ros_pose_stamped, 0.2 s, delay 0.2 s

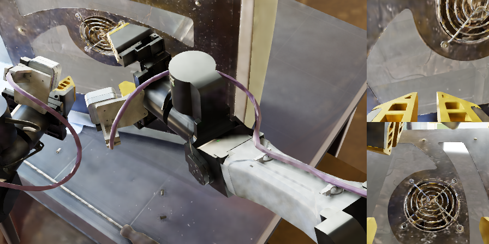R 346 34 275, 73 68 -10, 7 7 99, 93. L 371 140 208, 94 -34 -7, -34 -93 -13, 13. Camera -189 -67 833, 61 1 -80, 1 -100 0
right_pose: {position: {x: 0.3457, y: 0.0337, z: 0.2750}, orientation: {x: 0.295, y: 0.681, z: 0.615, w: 0.267}}
right_gripper: {position: 0.0930}
left_pose: {position: {x: 0.3711, y: 0.1404, z: 0.2075}, orientation: {x: 0.712, y: -0.172, z: 0.677, w: 0.073}}
left_gripper: {position: 0.0133}

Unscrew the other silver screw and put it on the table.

right_pose: {position: {x: 0.3510, y: 0.0414, z: 0.2794}, orientation: {x: 0.246, y: 0.676, z: 0.634, w: 0.282}}
left_pose: {position: {x: 0.3706, y: 0.1248, z: 0.2329}, orientation: {x: 0.661, y: -0.208, z: 0.717, w: 0.081}}
left_gripper: {position: 0.0122}
